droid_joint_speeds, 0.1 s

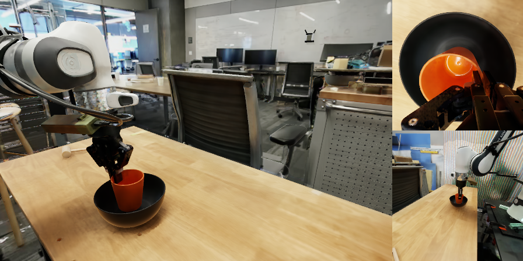R joints -4 7 7 -145 -18 152 3, 465 11 99, 2 -14 -99, -26 95 -14, 6. Camera 229 -445 389, 72 60 -33, 64 -77 0

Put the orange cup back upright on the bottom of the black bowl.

[0.00, 0.09, -0.02, 0.01, -0.07, 0.07, 0.06, 1.00]
